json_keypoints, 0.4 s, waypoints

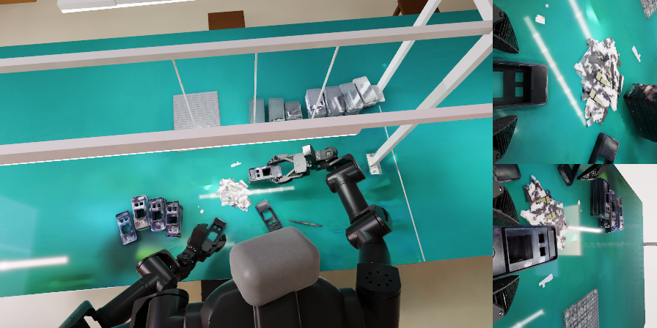R 511 -79 71, 4 91 -42, 100 -5 0, 60. L 306 158 13, 58 -41 -71, -57 -82 0, 72. Camera 59 43 1290, 38 -2 -93, -9 -100 -1
{"right": {"points": [505.6, -188.1, 121.1, 470.5, -77.3, 71.1, 550.6, -81.1, 70.7]}, "left": {"points": [236.0, 206.2, 97.9, 279.1, 119.9, 13.1, 331.9, 195.1, 13.2]}}

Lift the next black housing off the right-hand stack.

{"right": {"points": [506.3, -187.8, 121.8, 478.8, -77.3, 71.9, 543.8, -80.4, 71.6]}, "left": {"points": [236.4, 206.4, 101.3, 279.6, 120.1, 16.5, 332.3, 195.2, 16.5]}}
